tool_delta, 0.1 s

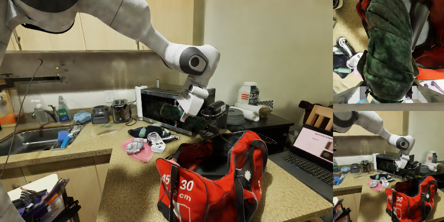R 55 222 581, -42 91 -4, 12 1 -99, 63. Camera 515, -1 33 94, 100 3 0

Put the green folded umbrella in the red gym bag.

R541505480498498503459
